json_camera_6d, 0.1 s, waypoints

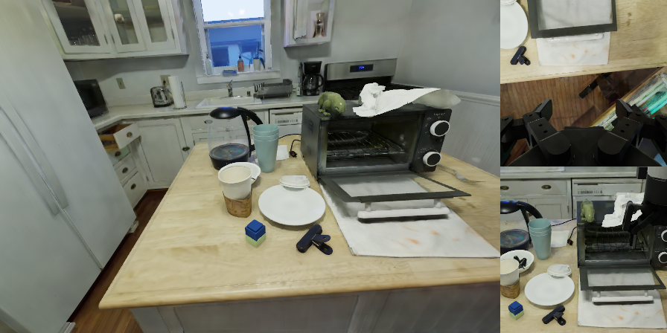R 356 -89 200, 6 89 45, 100 -2 -10, 85. Camera 350, -7 -88 -46
{"arm": {"position": [0.356, -0.089, 0.200], "rotation": [0.074, -0.458, 0.886, 0.995, -0.023, -0.095], "gripper": 0.085}}

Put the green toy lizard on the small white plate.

{"arm": {"position": [0.334, -0.142, 0.244], "rotation": [0.074, -0.458, 0.886, 0.995, -0.023, -0.095], "gripper": 0.085}}
